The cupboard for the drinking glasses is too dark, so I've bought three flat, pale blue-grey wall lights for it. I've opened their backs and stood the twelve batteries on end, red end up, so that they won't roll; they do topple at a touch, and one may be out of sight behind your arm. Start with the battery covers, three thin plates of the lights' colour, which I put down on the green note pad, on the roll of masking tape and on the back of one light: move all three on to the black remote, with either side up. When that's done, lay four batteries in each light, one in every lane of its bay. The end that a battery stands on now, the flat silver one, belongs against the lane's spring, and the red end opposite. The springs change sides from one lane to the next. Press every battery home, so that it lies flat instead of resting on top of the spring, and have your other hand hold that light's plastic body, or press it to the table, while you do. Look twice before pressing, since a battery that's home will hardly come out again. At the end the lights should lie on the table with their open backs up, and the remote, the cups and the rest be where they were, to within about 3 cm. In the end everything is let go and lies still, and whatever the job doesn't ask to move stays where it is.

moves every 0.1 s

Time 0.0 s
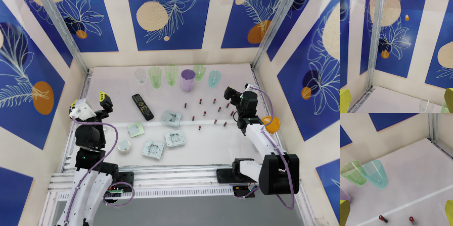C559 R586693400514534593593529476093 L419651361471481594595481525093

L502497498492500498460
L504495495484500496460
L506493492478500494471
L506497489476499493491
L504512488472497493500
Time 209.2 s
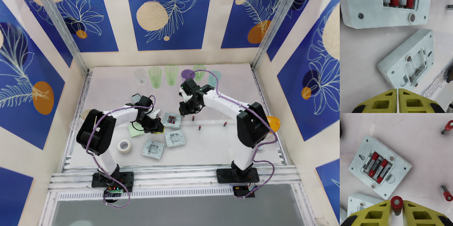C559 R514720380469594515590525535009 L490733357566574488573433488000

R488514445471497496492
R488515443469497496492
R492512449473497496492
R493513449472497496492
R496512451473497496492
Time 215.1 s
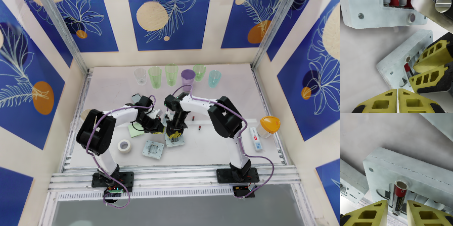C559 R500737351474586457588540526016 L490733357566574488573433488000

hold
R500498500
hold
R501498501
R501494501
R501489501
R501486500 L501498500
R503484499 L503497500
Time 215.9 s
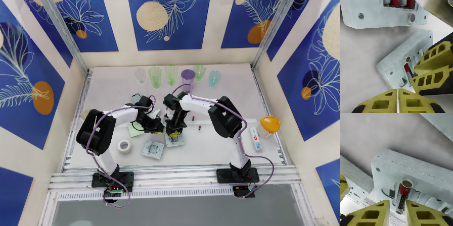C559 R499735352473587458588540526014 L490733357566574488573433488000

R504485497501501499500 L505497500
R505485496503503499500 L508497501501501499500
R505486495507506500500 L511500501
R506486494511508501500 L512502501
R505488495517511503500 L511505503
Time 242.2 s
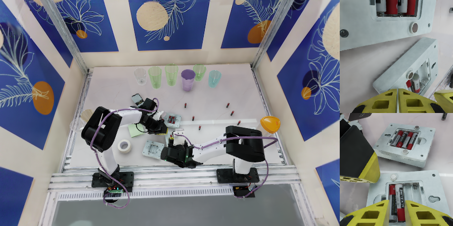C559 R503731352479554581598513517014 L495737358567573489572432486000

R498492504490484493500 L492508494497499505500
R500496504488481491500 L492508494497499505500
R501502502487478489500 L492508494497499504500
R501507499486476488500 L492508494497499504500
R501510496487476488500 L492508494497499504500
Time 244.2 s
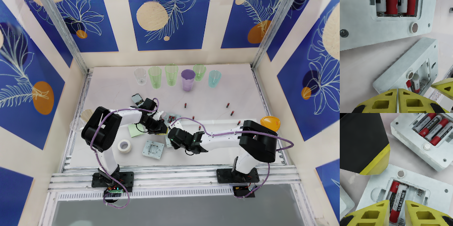C559 R502734353464576554586505551014 L495737358567573489572432486000

L492508494497499504500
R499500503501501500494 L492508494497499504500
R498500504500500500494 L492508494497499505500
R496501509 L492508494497499505500
R494502512 L492508494497499504500
R492503512 L492508494497499504500
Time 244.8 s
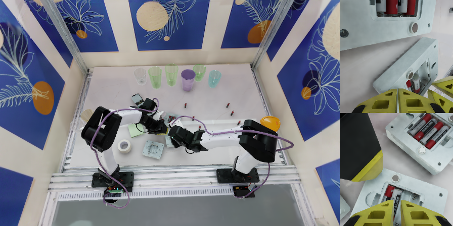C559 R503733356465576554587505550006 L495737358567573489572432486000

R491504510 L493508494497499504500
R491507506 L492508494497499504500
R491507504 L492508494497499504500
R491506503 L492508494497499504500
R490505503 L492508494497499504500
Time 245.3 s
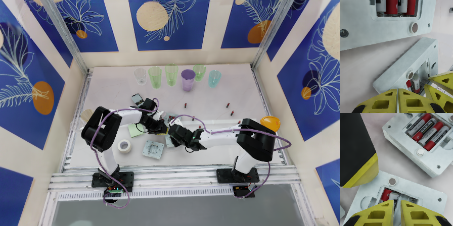C559 R503735357466577553586504550006 L495737358567573489572432486000

R491506503 L492508494497499505500
R492508503 L492508494497499504500
R496512501500500500500 L492508494497499504500
R500517499499500498500 L492508494497499504500
R509526494496500493500 L492508494497499504500
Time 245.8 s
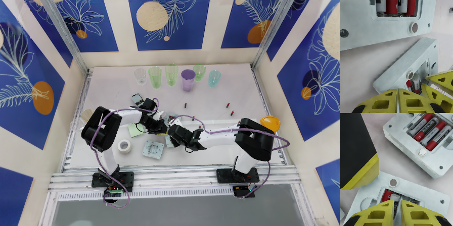C559 R503736357466578553586504550006 L495737358567573489572432486000

R517534490494499490500 L492508494497499504500
R522537488493499488500 L492508494497499505500
R526542485491499486500 L492508494497499505500
R526541485491499486500 L493508494497499504500
R526540485492499486500 L493508494497500504500
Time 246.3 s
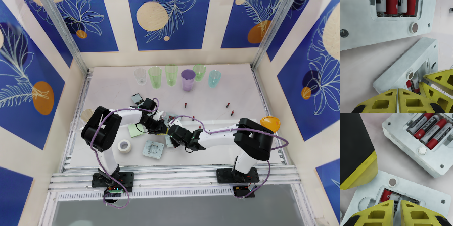C559 R503736357466578553586504550006 L495737358567573489572432486000

R513524493497500493500 L493508494498500504500
R499509501501500500500 L493507494498500504500
R499510501 L493507494498500504500
R499511500 L493508494497499504500
R500511500 L493507494497499504500
R500512500 L493507494497500504500
R500512500 L493507494498500504500
R500512500 L493507494497500504500
R501512499 L493507494497499504500
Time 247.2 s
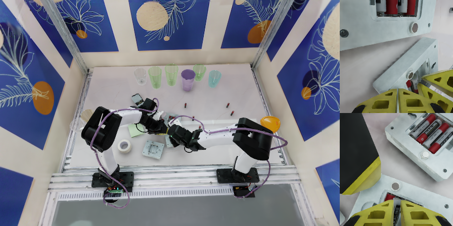C559 R501736357464576554586505551006 L495738358567573489572432486000

R504512498 L493507494498500504500
R506511497498500497500 L493507494497500504500
R506510497498500496500 L493507494497500504500
R506510497498500496500 L493507494498499504500
R506510497498500496500 L493507494497500504500
R506510497498500496500 L493507494497500504500
R517517494496501492500 L493507494497500504500
R527523492494501488500 L493507494497499504500
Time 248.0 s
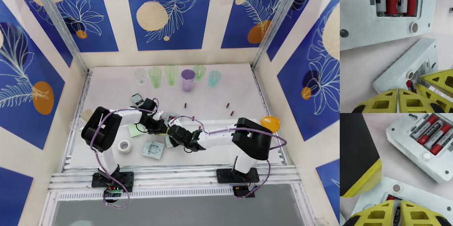C559 R501736358463576554586505551006 L495738358568573489571432486000

R535530489493502484500 L493507494497499504500
R543537486491502480500 L493507494497499504500
R541535486491502481500 L493507494497500504500
R540535486491502481500 L493507494497500504500
R529523490493501486500 L493508494497500504500
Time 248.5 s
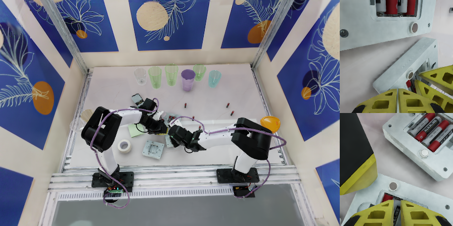C559 R502737358464576554586505550006 L495738358568573489571432486000

R521515493495501490500 L493507494497499504500
R512507496497500494500 L493507494497500504500
R504499499499500498500 L493507494497500504500
R505500498 L493507494497499504500
R506501498499500497500 L493507494497500504500
R506501498499500497500 L493507494497499504500
R506501498499500497500 L493507494497499504500
R506501498499500497500 L493507494497500504500
R506501498499501497500 L493507494497500504500
R506501498499500497500 L493507494497499504500
R506501498499501497500 L493507494497500504500
R505500498499500497500 L493507494497500504500
R505500499 L493507494497499504500
R505500499 L493507494497499504500
R504500499 L493507494497500504500
R503501499 L493507494497500504500
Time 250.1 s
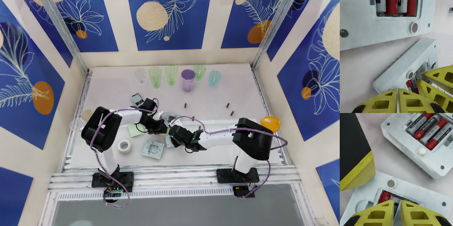C559 R503737357465577554586504550006 L495738358568573489571431486000

L493507494497499504500
L493507494497500504500
L493507494497500504500
R500497500 L493507494497499504500
R502495499 L493507494497499504500
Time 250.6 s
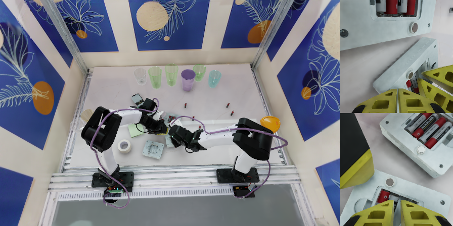C559 R503737357466577553586504550006 L495737358568573489571431486000

R501488500 L493507494497499504500
R500481500 L493507494497500504500
R495470502502500503500 L493508494497500504500
R493462504502500505500 L493508494497499504500
R497458510506508507500 L493507494497499504500
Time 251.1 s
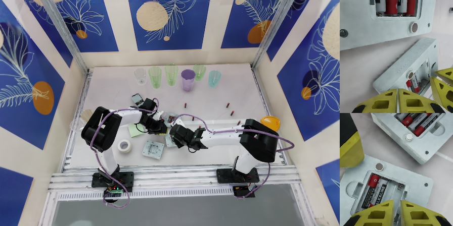C559 R508734355472582551586498550006 L495737358568573489571431486000

R504458516509516508500 L493507494497499504500
R516463521511522507500 L493507494497500504500
R524466524512526506500 L493507494497500504500
R529468526513527507500 L493507494497499504500
R532469529514528508500 L493507494497499504500
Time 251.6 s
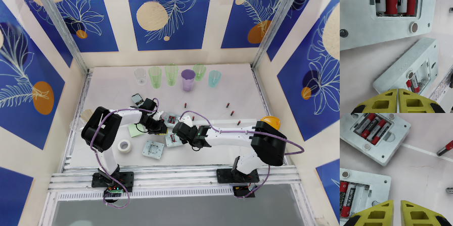C559 R520728360488579561595491530006 L495737358568573489571431486000

R523472526513523509500 L493507494497500504500
R525476524513521508500 L493507494497499504500
R529480523512521507500 L493507494497499504500
R530483523512520506500 L493508494497500504500
R534486522512520506500 L493508494497499504500
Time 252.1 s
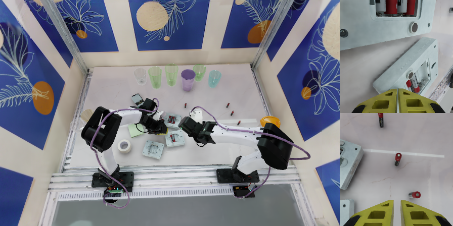C559 R533723367504573568599490505006 L495737358568573489571431486000

R536488522512519505500 L493507494497499504500
R535488522512519505500 L493507494497500504500
R535488523513519505500 L493507494497499504500
R535490523514519505500 L493507494497499504500
R534491523514518505500 L493508494497499504500
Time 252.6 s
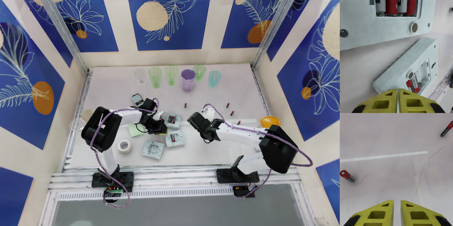C559 R550724373522570568597485483006 L495737358568573489571431486000

R533490525515519506500 L493507494497499504500
R531488528517519507500 L493507494497499504500
R528488528518518507500 L493507494497499504500
R528490529519518506500 L493508494497500504500
R529493530519519505500 L493507494497500504500
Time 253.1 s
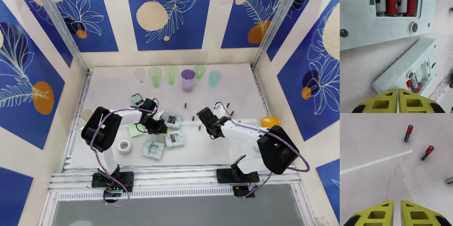C559 R567725378538565565591486461006 L495737358568573489571431486000

R526494528518517504500 L493507494497499504500
R525498527517518503500 L493507494497499504500
R522498526518517503500 L493507494497499504500
R520498525518516503500 L493508494497499504500
R514494523518513503500 L493507494497499504500
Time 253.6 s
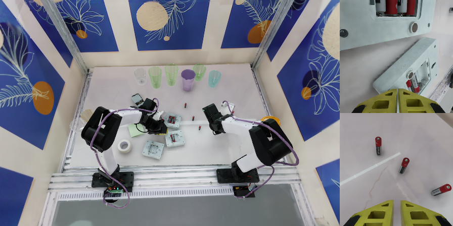C559 R578729383552561560581486443006 L495737358568573489571431486000

R511494521517512503500 L493507494497500504500
R509495519516511503500 L493508494497499504500
R509495518516511503500 L493507494497499504500
R507493519516510503500 L493507494497500504500
R505492519516509503500 L493507494497499504500
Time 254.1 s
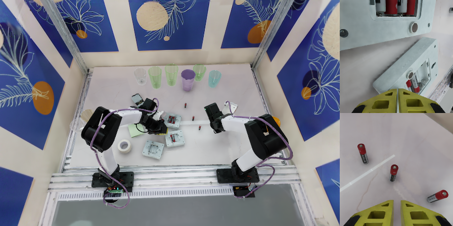C559 R584731385559558556575487435006 L495737358568573489571431486000

R504492519516509503500 L493507494497499504500
R504491520516509503500 L493507494497500504500
R504490521517509503500 L493507494497500504500
R501488521517507503500 L493507494497499504500
R498485521517505503500 L493507494497499504500
